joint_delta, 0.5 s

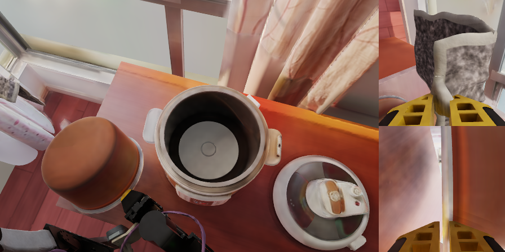R joints 68 100 47 28 -1 -91, 178 164 129, 33 85 -42, 15 39 91, 4. L joints 57 95 101 -71 34 -42, 281 536 286, 66 -1 -75, 75 1 66, 9. Camera 155 -6 833, 33 11 -94, 31 -95 0

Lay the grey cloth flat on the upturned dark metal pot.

R499613469643498501496 L498503503503495500491
